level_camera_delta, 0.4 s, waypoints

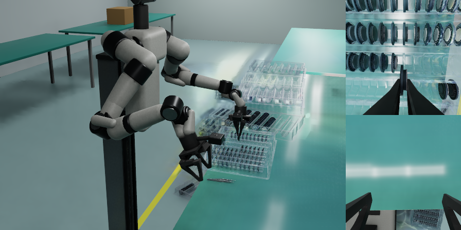R 100 601 1117, 43 89 -17, -37 0 -93, 89. L 320 733 1744, -4 97 -24, -95 4 31, 9. Base. Camera 830, 0 34 94, 100 0 0

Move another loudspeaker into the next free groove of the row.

R500500500500500500501 L464503553501500503496
